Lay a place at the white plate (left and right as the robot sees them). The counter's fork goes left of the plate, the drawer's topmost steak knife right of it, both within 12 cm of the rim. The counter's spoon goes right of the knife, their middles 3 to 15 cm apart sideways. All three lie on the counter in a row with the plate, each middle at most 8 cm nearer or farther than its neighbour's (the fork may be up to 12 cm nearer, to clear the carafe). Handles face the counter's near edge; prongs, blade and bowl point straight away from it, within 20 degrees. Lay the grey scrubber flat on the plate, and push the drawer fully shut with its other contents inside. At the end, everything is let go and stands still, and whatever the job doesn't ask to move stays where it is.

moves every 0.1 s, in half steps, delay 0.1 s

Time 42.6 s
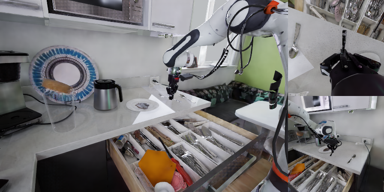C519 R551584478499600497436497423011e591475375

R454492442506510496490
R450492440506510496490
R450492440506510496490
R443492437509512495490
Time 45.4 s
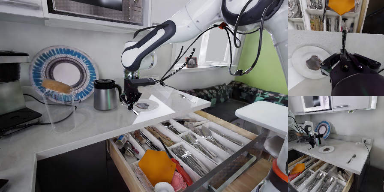C519 R484585430499600497419497442011e571474362

R486544522508506497490
R486538522508506497490
R488530521510504498490
R489524519510504498490
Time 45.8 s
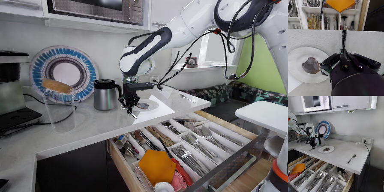C519 R483591431500600495417497444011e569477364

R490522517510504498490
R491522516510504498490
R492522514510504498490
R492518512510502498490
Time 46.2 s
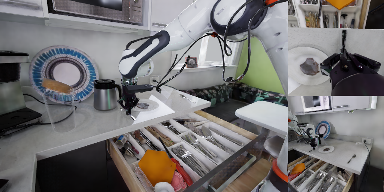C519 R481594432499600495417497445011e567479366

R495512511511502496490
R495508511511502496490
R496504509511502496490
R498504510510502498490
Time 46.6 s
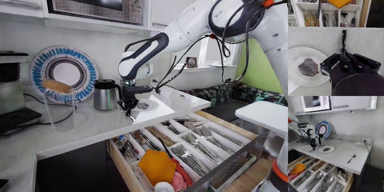C519 R481595432499600496416497445011e567481366

R500504509510502498490
R500504509508502497490
R502504505
hold
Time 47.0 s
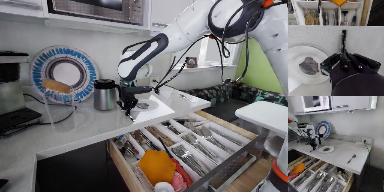C519 R480596433500600499416500446011e566481366

hold
hold
hold
hold
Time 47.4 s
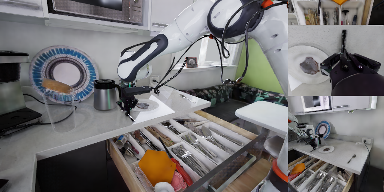C519 R480596434501600500416501446011e565481365

hold
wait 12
R502498496499500502523
R501498498499500502523
R501498498499500502523
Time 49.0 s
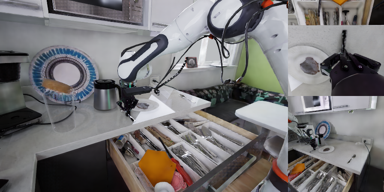C519 R481596434501600500416501446015e565481366

R501498498500500500515
R501498498500500500506
hold
hold
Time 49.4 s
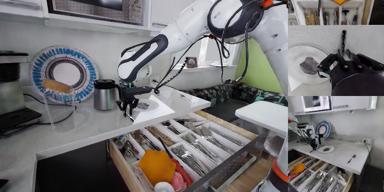C519 R481596434501600500416501446034e566481365

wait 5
R505462498500498500500
R512424499500494500500
R543420493498494499466
R575432486496492498466
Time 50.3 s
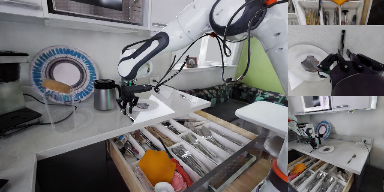C519 R480592434500600501416500446032e567479364

R598454477497492497468
R610480471495492498478
R610494466496492498488
R604502468497492501500
